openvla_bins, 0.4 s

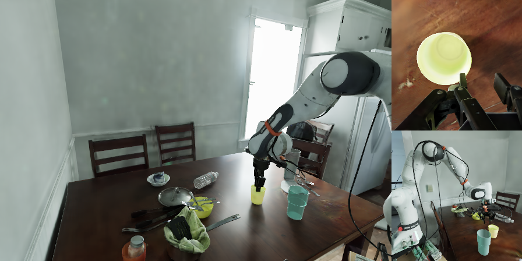R 311 284 996, -3 95 31, -10 31 -95, 41. Camera 622, 3 -97 -24

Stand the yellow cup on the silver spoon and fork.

137 128 131 128 128 128 114
